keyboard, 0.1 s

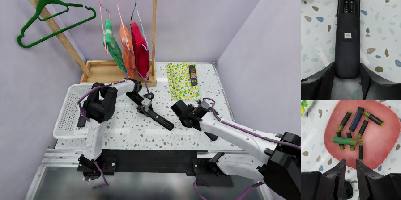R 216 639 227, 37 77 51, 68 15 -72, 17. L 0 684 274, 74 43 -52, -56 -2 -83, 46. Camera 703, 0 88 47, 100 0 0

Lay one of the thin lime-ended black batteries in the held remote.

R> x1 L> x46
